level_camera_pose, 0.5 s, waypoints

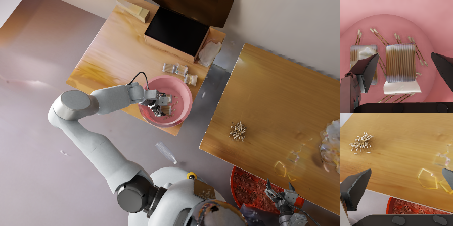R 508 1118 -44, 15 60 79, 98 0 -18, 98. L -30 1237 346, 50 87 -2, -5 0 -100, 76. Camera 1314, -1 97 25, 100 1 0
R627779239515560579598500482098 L492809336550587498495500400076

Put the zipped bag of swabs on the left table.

L492818336550587497494500400074
